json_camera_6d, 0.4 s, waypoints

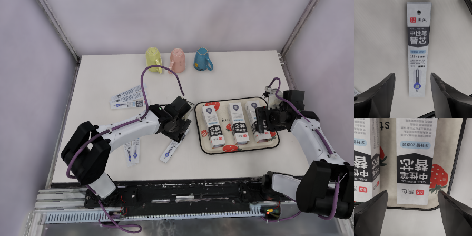R 373 35 897, -8 -1 100, 98 -16 7, 73. L -14 71 897, 21 16 96, 85 46 -26, 48. Camera 907, -1 -46 -89
{"right": {"position": [0.373, 0.035, 0.897], "rotation": [-0.156, -0.987, -0.026, 0.985, -0.158, 0.073], "gripper": 0.073}, "left": {"position": [-0.014, 0.071, 0.897], "rotation": [0.488, -0.872, 0.033, 0.846, 0.464, -0.262], "gripper": 0.048}}

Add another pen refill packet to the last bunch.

{"right": {"position": [0.373, 0.035, 0.897], "rotation": [-0.156, -0.987, -0.026, 0.985, -0.158, 0.075], "gripper": 0.073}, "left": {"position": [-0.178, 0.059, 0.940], "rotation": [0.004, -0.990, 0.141, 0.999, 0.010, 0.042], "gripper": 0.049}}
